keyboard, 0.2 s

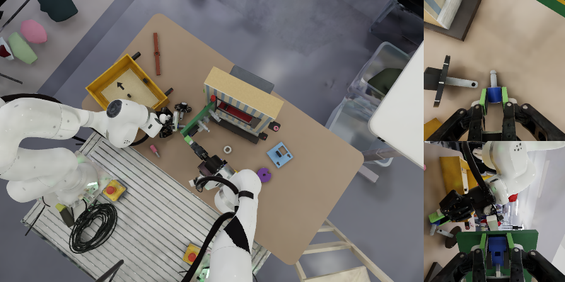R -97 1079 153, -70 1 71, -1 -100 1, 30. L -172 1248 242, 51 86 -1, -3 1 -100, 22. Camera 1267, 0 99 14, 100 0 0

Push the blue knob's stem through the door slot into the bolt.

R> x30 L> r11 x21
